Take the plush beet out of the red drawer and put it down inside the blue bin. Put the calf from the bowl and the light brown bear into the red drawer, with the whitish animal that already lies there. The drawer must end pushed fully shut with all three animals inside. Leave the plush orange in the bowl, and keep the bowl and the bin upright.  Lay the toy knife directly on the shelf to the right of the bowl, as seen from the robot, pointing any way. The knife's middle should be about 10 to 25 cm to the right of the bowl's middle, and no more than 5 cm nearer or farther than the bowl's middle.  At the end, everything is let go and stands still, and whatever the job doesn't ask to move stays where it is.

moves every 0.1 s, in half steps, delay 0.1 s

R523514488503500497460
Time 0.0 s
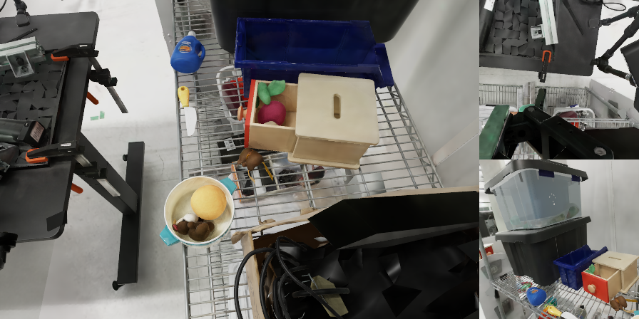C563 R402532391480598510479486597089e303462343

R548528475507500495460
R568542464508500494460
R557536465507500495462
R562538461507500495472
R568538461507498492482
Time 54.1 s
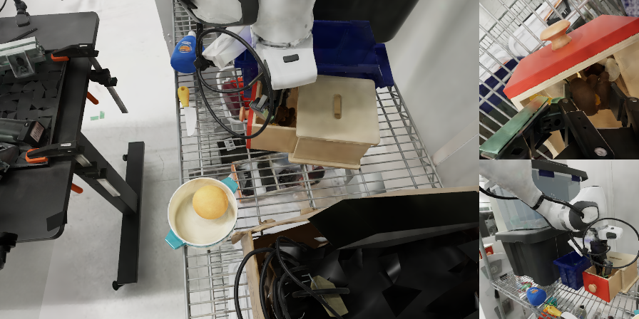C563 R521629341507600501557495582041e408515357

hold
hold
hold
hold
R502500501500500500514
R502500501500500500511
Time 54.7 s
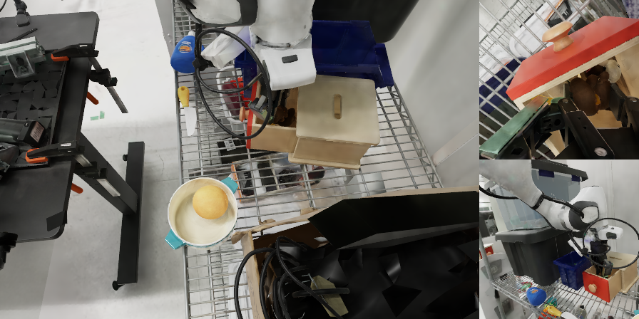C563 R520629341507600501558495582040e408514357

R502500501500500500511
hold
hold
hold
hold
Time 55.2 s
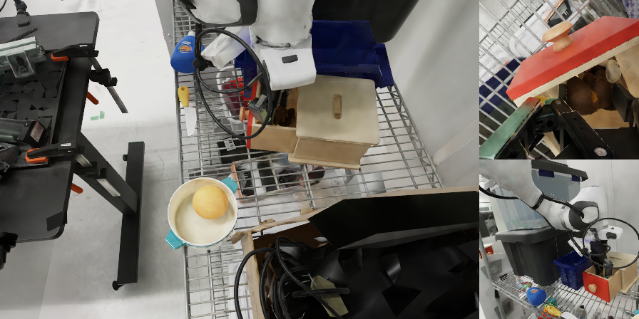C563 R520629341507600501558495582052e408514357

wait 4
R497482500
R496464499
R489438498
R483416496
R472400492
R466390487
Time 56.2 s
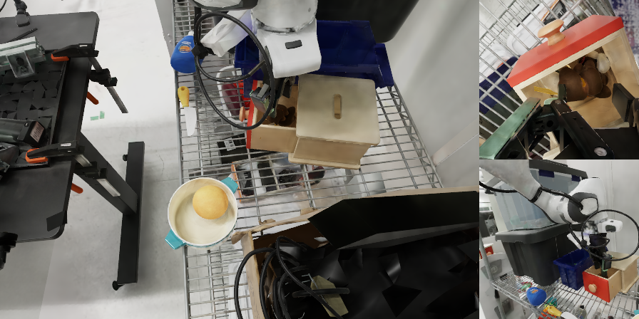C563 R521621342508600503558493581052e406510357

R468420485
R472454486495500503500
R476486488495500503500
R481506486493500502500
R486512485492498503500
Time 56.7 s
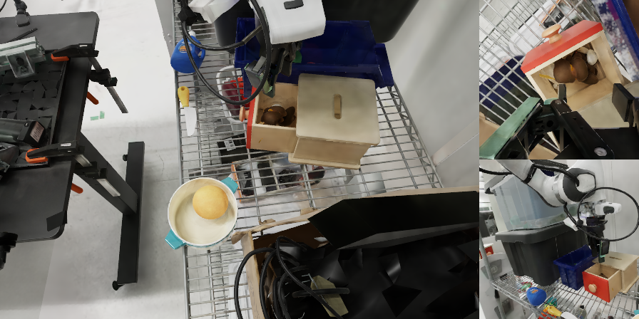C563 R519608343508600504558492581052e402500357

R490508484492498501500
R496502486493500499500
R502498491
R505496494
R504496498
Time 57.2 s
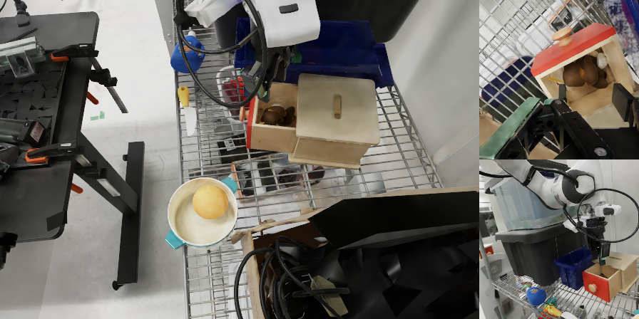C563 R517609341506600501557496582052e402500358

hold
hold
hold
hold
hold
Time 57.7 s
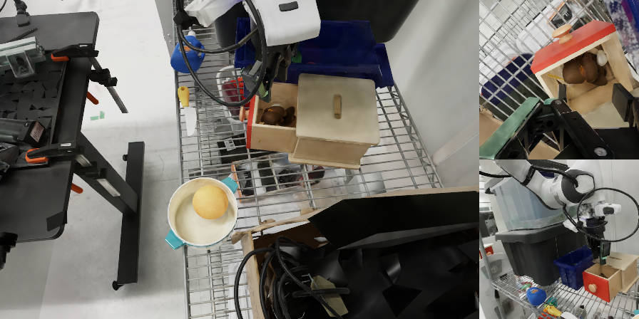C563 R517609341507600500557495582052e401499358

R473500503502486494460
R444500504503470490460
R416498509507456485460
R396492513509448484463
R392492518512446484473
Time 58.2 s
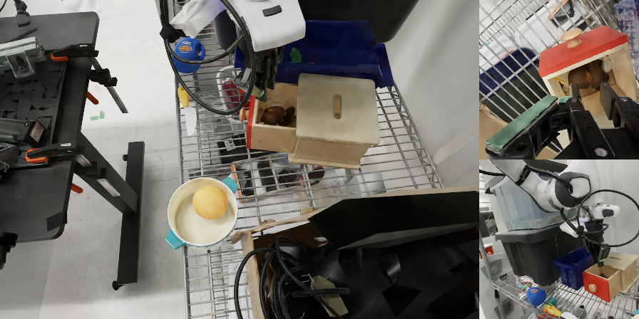C563 R512610340513599501547494588022e398494358

R395492518513444482484
R405504516514448483493
R414518511513452482500
R441544507510466488500
R466566505508480491500
